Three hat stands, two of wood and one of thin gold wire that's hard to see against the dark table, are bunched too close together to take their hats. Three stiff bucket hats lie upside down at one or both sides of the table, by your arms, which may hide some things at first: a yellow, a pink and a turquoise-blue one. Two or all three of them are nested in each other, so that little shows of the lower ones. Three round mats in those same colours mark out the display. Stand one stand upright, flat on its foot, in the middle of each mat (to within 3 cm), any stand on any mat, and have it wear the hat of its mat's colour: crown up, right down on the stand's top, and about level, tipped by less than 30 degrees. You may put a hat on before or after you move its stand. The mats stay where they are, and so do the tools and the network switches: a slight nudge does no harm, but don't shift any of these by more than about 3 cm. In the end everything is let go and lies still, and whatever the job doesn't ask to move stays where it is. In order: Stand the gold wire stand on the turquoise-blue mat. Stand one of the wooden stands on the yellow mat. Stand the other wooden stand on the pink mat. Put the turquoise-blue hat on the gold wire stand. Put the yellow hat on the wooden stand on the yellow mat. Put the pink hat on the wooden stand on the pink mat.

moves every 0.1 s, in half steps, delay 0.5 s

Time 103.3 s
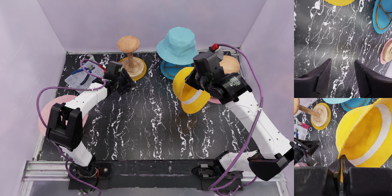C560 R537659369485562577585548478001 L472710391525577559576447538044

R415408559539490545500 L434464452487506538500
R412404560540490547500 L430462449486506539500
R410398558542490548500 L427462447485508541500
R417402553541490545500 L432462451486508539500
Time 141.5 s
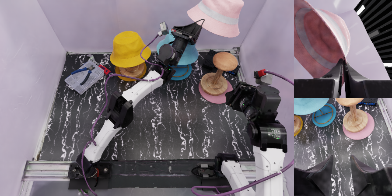C560 R581662350502546589595525484034 L549626414546446571462416461000

hold
hold
R504516518501500498536
R507534537502500494536
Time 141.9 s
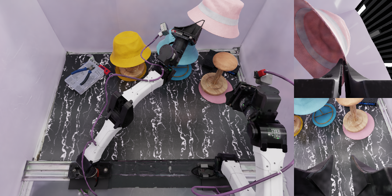C560 R581662350502546589595525484034 L550627414546447571463416461000

R512556555503498492526
R513576567501498488500
R514566562501498488500
R515560565505496486500
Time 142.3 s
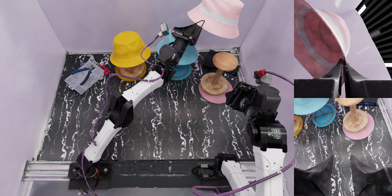C560 R581662350502546589595525484039 L550628414546447571463416461000

R516556566508496486500
R517560565509498484500 L498496499
R518564567509498484500 L498496499
R518564567511498485500 L498496499
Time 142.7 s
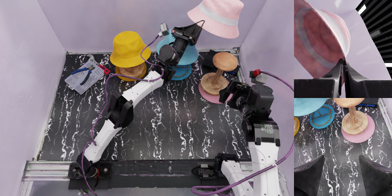C560 R582669356503546589596524485070 L550628414546447571463415461000

R518552560511498485500 L498494499
R520554561512498484500 L498496499
R520554561513498485500 L498496499
R518542550513498485500 L498494499
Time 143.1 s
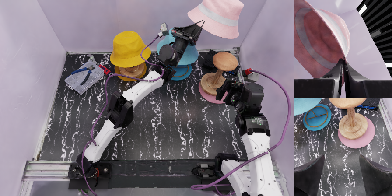C560 R583679365504545589597519486070 L550628415546448572463415462000

R517548552513500485500 L500494497
R519546556516498485500 L500494497
R515538543514500488500 L497494498
R517544545512500487500 L498494499
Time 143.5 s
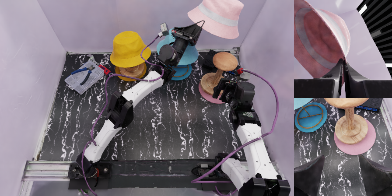C560 R585690375505543590598515488070 L550628415546448572463415462000

R516534546517500487500 L498496499
R513526539515500489500 L500494497
R514532535513500489500 L500496497
R514522532514500491500 L498496499
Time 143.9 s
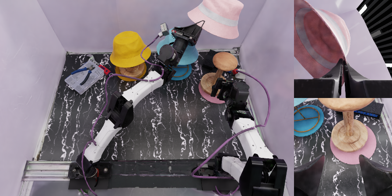C560 R587698383506539592599510490070 L550628415546448572464415462000

R514518532515500489500 L498494499
R511522523511500491500 L498494499
R507518518510500493500 L498496499
R507510515509500494500 L498496499
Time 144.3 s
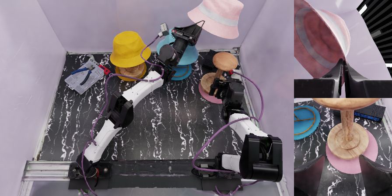C560 R588705389506536593599507491070 L550628415546448572464415462000

R508512513508502493500 L498496499
R507516510506502495500 L498496499
R507516510505502494500 L498496499
R507516510504502495500 L500496497
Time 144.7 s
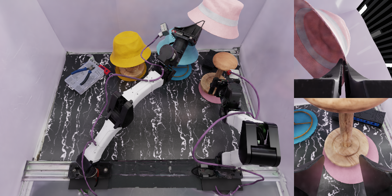C560 R590708395507530595600504491070 L550628415546448572464415462000

R507514508504502495500 L498496499
R505508504 L498496499
R506504499 L498496499
R505502496 L498496499
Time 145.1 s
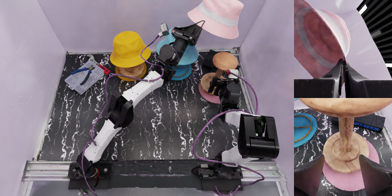C560 R590709398507525596600503492070 L550628415546448572464415462000

R505506496 L498496499
R505508496 L498496499
R504510495 L498496499
R504512495 L498496499
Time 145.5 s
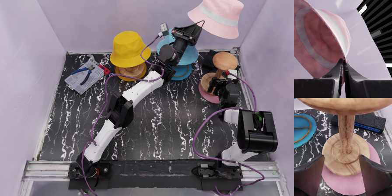C560 R590710400507524597600503492070 L550628415546448572464415462000

R502512494
R502512494
R501508496
R500504497
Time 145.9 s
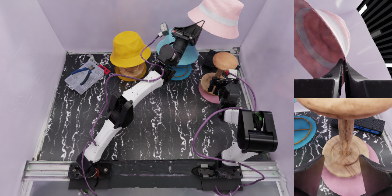C560 R591709400507522597600502492070 L550628415546448572463415462000

hold
hold
R502502514504500501500
R503502530510500500500
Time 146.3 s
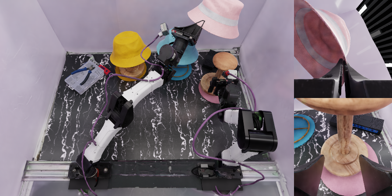C560 R591711399508523597600501491070 L550628415546448572463415462000

R506502546516500499500
R506490556521500498500
R506466559527500497500
R506448559532500496500
R507444552530500497500
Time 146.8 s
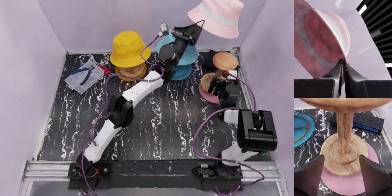C560 R591712400508523597600501491070 L550628415546448572463415462000

R506450546527500497500
R505458541522500496500
R505460538520500497500
R505464538518500499500
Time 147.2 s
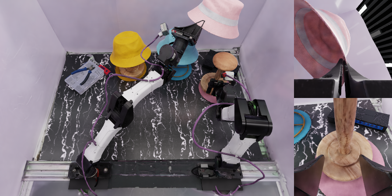C560 R592718404508522597600501491070 L550628415546448572463415462000

R505466538518500499500
R504466532516500499500
R502470524513500499500
R501470518510500500500
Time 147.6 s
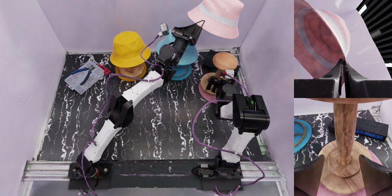C560 R592717409509515599600501491070 L550628415546448572463415462000

R503472517510500500500
R503472517508500499500
R501474516508500499500
R502476514507500500500
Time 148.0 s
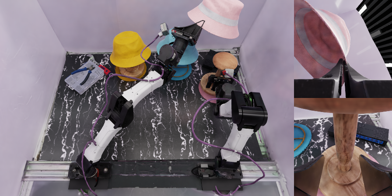C560 R593716412509511599600501491070 L550628415546448572463415462000

R501486508
R500494503
hold
hold
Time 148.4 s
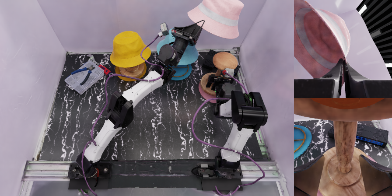C560 R593715412509509599600501491070 L550628415546448572463415462000

hold
R500500500500500500460
R500500500500500500460
R500500500500500500460
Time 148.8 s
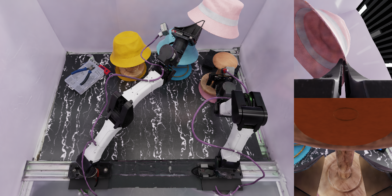C560 R593712414509506599600501491070 L550628415546448572463415462000

R494500501500498500468
R492500501500496500470
R493500500500496500470
R494500501500498500470
R494500501
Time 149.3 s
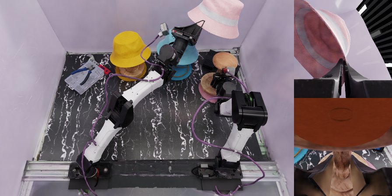C560 R594712414511506599599500489032 L550628415546448572463415462000

R494500501
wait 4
R501484491
R506466482
R508464476
R506464472
R507464470
R510462473508500499490
R512458474510502500490
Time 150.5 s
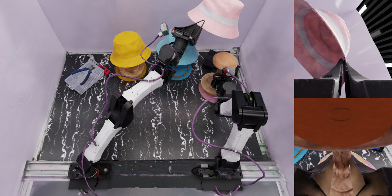C560 R594712414510506599599500490031 L550628415546448572463415462000

R514456473511502498490
R514456478511504498490
R513456482513504499490
R513456489514504498490
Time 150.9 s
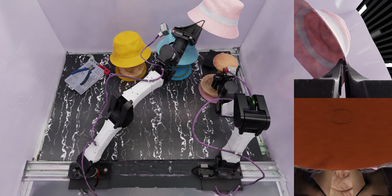C560 R594712411508511599600501491031 L550628415546448572463415462000

R513456489514506498490
R511456491514506498490
R513456489514506498490
R512456494514506498490
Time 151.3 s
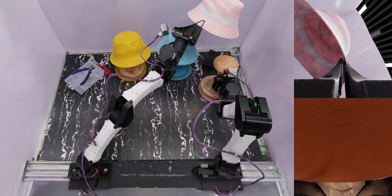C560 R594712409506513599600501494031 L550628415546448572463415462000

R510456500514504498490
R508460506514504498490
R502464507514502498490
R501472506511500498490
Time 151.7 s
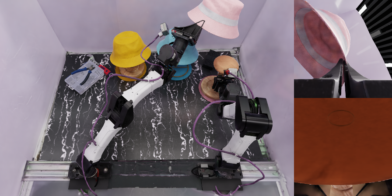C560 R594712408506513599600501494031 L550628415546448572463415462000

R500476507510500500490
R498480506508500499490
R499484504506500499490
R498490503
